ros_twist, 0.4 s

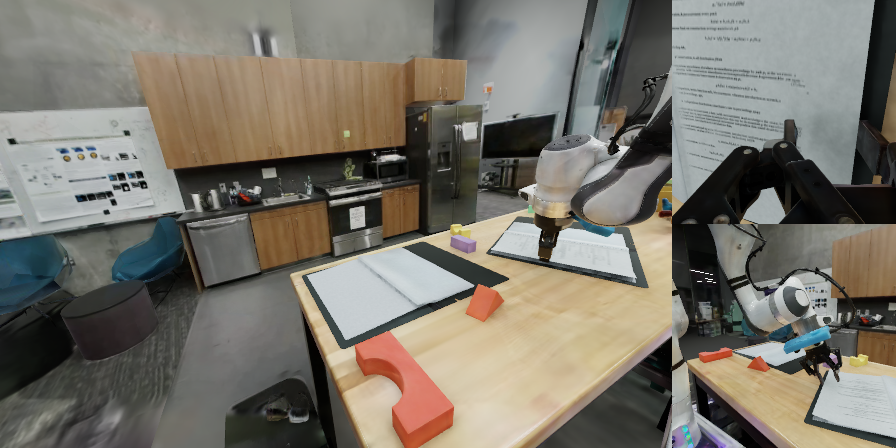R 333 -324 31, 8 -40 -91, -15 90 -41, 45. Camera 152 499 369, 81 -51 -30, -56 -82 -10

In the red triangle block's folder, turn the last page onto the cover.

twist: {linear: {x: -0.001, y: -0.001, z: -0.001}, angular: {x: 0.00, y: 0.00, z: 0.00}}
gripper: {position: 0.045}
